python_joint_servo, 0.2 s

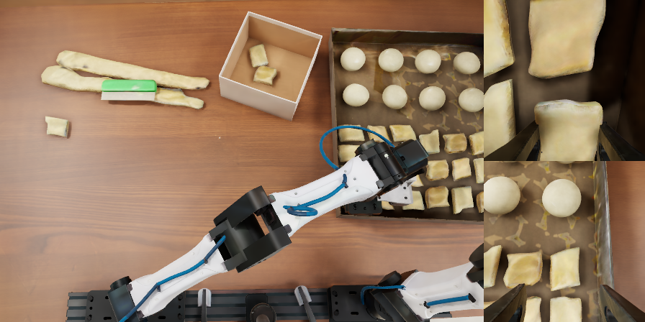R joints -53 101 69 -30 -30 -45, 315 -528 124, 64 -1 -77, -2 -100 0, 51. L joints -64 151 136 -70 4 28, 217 -224 29, -2 -11 -99, -100 3 2, 36. Camera 38 27 919, 29 0 -96, -2 -100 -1
right.servo_j([-0.921, 1.754, 1.197, -0.527, -0.529, -0.783])
right.gripper.move(0.051)
left.servo_j([-1.120, 2.629, 2.369, -1.226, 0.062, 0.481])
left.gripper.move(0.036)

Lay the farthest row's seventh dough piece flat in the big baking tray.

right.gripper.move(0.053)
left.servo_j([-1.119, 2.629, 2.362, -1.226, 0.059, 0.479])
left.gripper.move(0.034)
